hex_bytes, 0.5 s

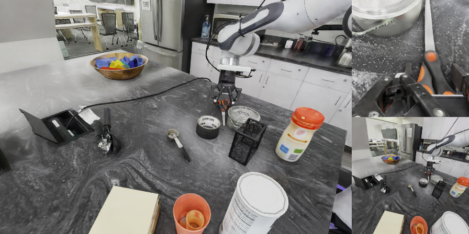R 236 424 694, -11 82 -57, -98 0 19, 57. Camera 436, 2 58 82, 100 -3 0

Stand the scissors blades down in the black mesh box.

7FA805801800800800CCC
